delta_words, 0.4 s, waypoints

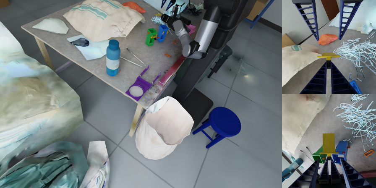R 301 624 1331, -35 91 -21, 89 39 25, 51. L 294 666 1278, -34 22 92, 89 40 23, 11. Camera 868, 14 81 57, 99 -17 0

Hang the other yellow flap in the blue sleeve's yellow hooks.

R up 7 away 2 tipaway 0 open 1 L right 0 tipnear 1 close 11
